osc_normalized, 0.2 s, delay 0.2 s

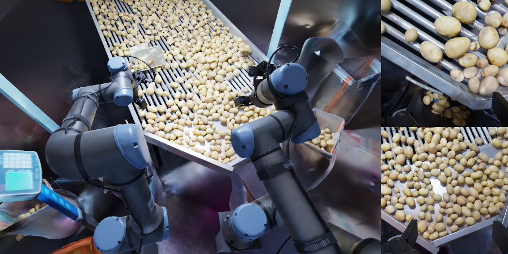R 374 -302 422, 47 1 -88, 3 -100 1, 87. L 616 191 175, 11 -4 -99, -61 -79 -3, 82. Camera -132 -37 1064, 55 -4 -83, -9 -100 -1

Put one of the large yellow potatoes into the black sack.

[0.000, 0.000, 0.000, 0.000, 0.000, 0.000, -1.00, 0.162, -0.078, -0.165, 0.032, 0.055, -0.118, -0.89]
